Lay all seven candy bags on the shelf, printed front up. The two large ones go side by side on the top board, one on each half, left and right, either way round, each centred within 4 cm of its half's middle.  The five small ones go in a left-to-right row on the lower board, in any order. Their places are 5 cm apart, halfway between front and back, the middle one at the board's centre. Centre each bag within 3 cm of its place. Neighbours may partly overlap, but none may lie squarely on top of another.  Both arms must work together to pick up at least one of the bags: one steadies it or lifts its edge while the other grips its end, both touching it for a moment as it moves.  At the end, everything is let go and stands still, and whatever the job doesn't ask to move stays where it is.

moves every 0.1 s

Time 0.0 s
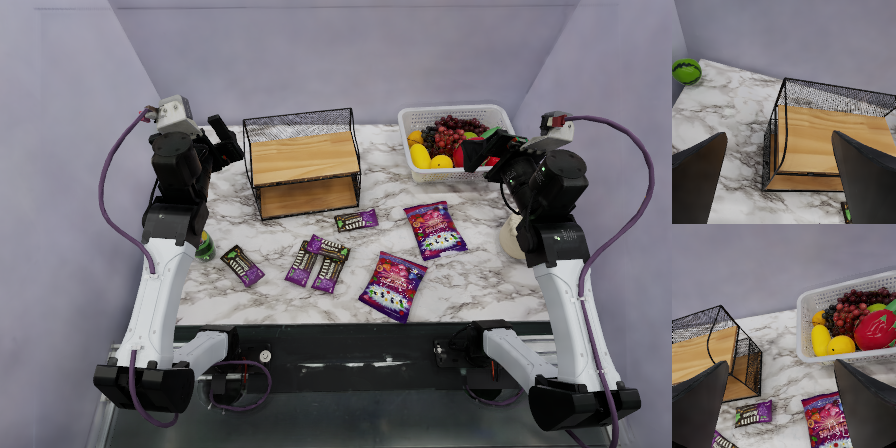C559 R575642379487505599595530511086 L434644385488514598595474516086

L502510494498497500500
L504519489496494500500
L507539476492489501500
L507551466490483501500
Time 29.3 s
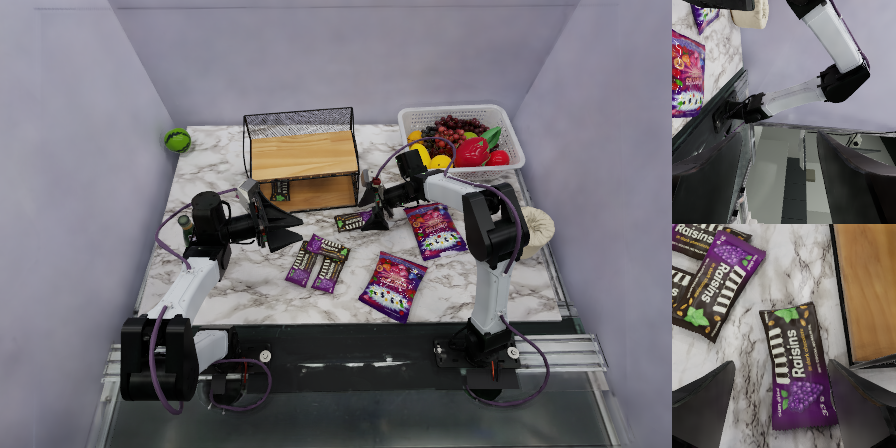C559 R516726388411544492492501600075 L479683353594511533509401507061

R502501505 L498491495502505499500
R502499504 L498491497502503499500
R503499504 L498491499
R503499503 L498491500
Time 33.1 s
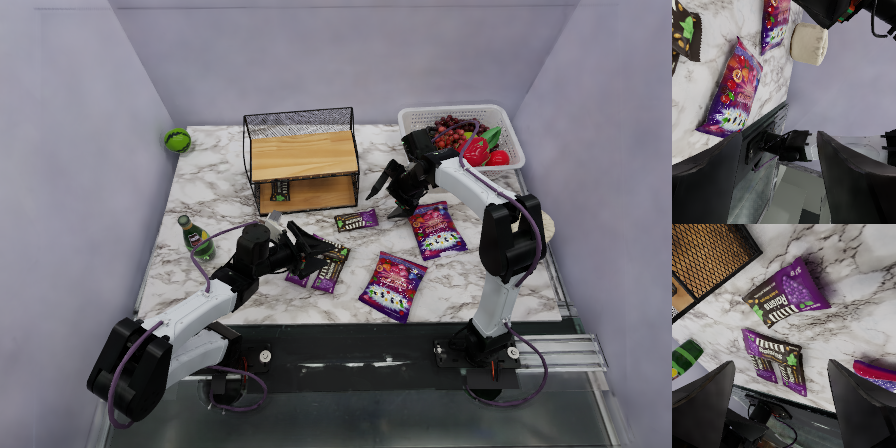C559 R530716389459588523576547454075 L494704348579535551528406521061

R504493506488523492500
R504494505488523492500
R504494504488523492500
R504494504488523492500
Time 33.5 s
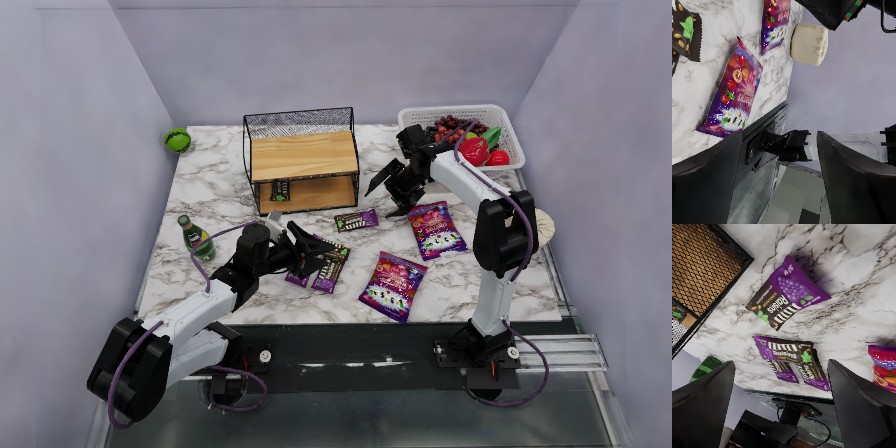C559 R529715390465592518567538437075 L494704348579535551528406521061

R504494504488523492500
R503494504488522492500
R503495503488522492500
R503496502488522492500
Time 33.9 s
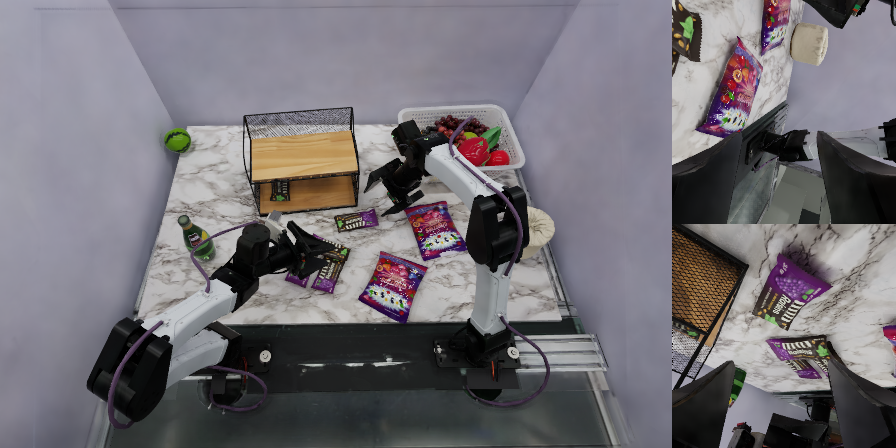C559 R527715391470595511556527422075 L494704348579535551528406521061

R502497501489521491500
R502498501489521491500
R500499501489521491500
R500501501488522491500
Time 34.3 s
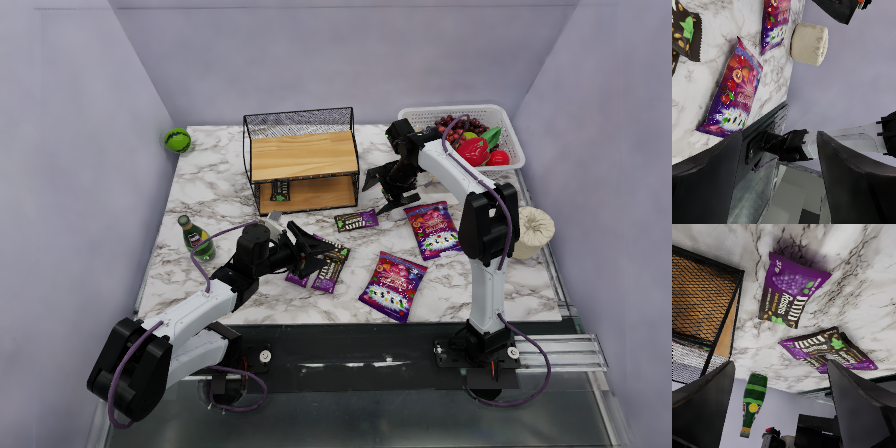C559 R525715391473596505543517411075 L494704348579535551528406521061

R498506501488522490500
R497510501488522490500
R498520500490519491500
R499527499493516491500
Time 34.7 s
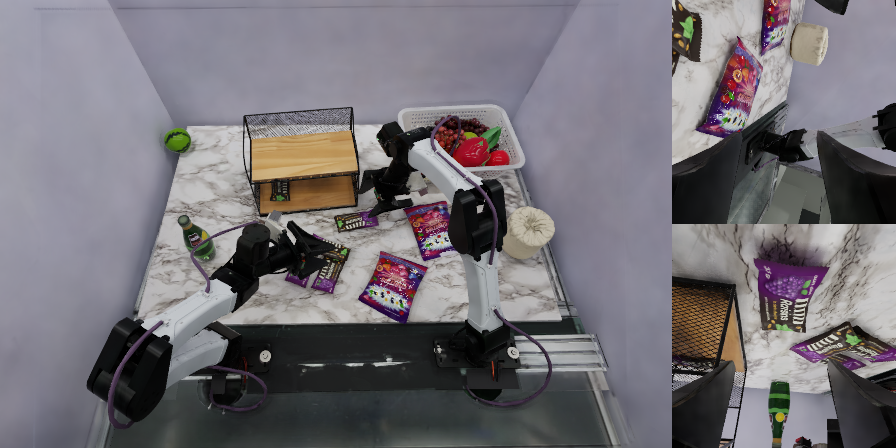C559 R522720392476597497529504404075 L494704348579535551528406521061

R503527500496511492500
R505527501498508493500
R505520502500505493500
R505512503501504494500
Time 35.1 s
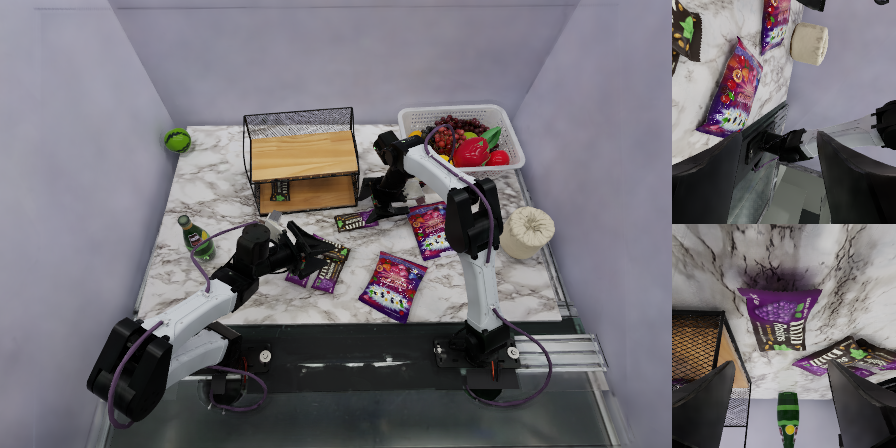C559 R521727391477597494524499403075 L494704348579535551528406521061

R505505504502503494500
R506503503502503494500
R506503501501503494500
R507503501501503493500
